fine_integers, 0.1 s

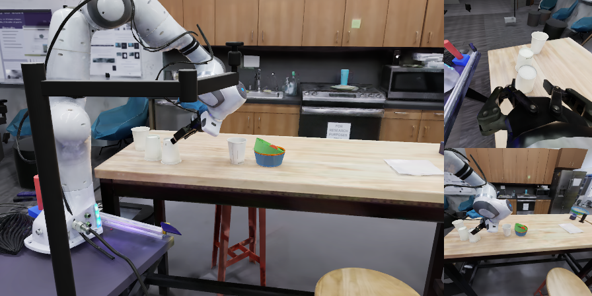R 419 -118 96, 9 78 -61, 99 -10 1, 75. Camera -766 -809 481, 88 38 -29, 40 -92 0
41899,-11802,9616,-17750,-16077,-8748,7452

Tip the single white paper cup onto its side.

43863,-7874,13806,-18548,-17823,-7202,3461
